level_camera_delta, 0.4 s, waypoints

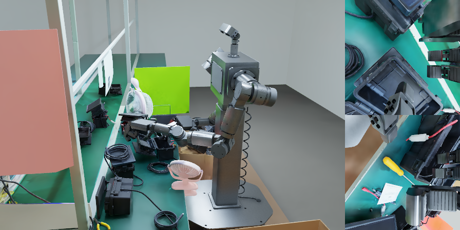R 14 832 1858, -42 91 -4, 90 42 9, 89, tips -59 -45 148, -89 -149 147, -61 -163 144, -6 -90 64. L -193 776 1734, -2 99 17, -100 -3 8, 45, tips -59 83 129, -63 132 123, -42 160 129, -11 105 33. Camera 906, 0 34 94, 100 0 0

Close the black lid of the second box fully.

R501501499500500498499t500500500i500500500m500500500r500500500 L494524502501499499481t500508492i505486492m507483495r500500499
